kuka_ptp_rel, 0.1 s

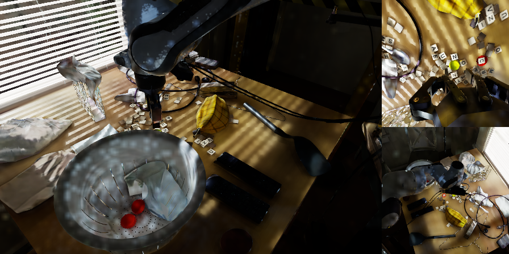R joints 5 52 -14 -78 14 130 -43, 729 -65 60, 0 0 -100, -53 85 0, 48. Camera 477 476 529, 19 -74 -65, -97 -26 1

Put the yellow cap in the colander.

PTP_REL {A1 -0.14, A2 0.80, A3 0.19, A4 0.30, A5 0.04, A6 0.48, A7 0.01}
GRIP(47.9)
